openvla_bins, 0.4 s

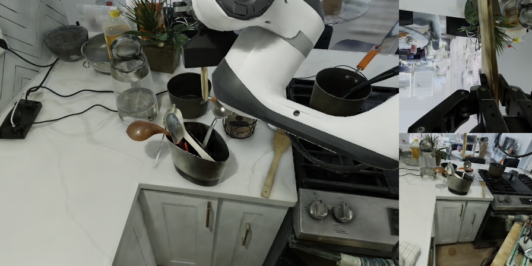R 5 -265 635, -12 -31 94, -99 9 -10, 12. Camera 791, 0 -69 -73

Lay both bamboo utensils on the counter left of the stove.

98 132 126 123 113 164 1
